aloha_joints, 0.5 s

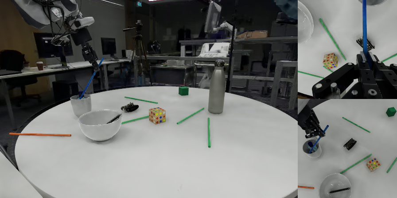R joints -18 3 37 -130 -30 139 83, 550 139 231, 26 -24 -93, 66 75 0, 8. Camera 54 -564 326, 74 61 -28, 63 -78 -2
[-0.309, 0.044, 0.648, -2.267, -0.526, 2.433, 1.445, 0.09]

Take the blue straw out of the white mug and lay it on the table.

[-0.329, -0.009, 0.602, -2.155, -0.238, 2.270, 1.085, 0.09]
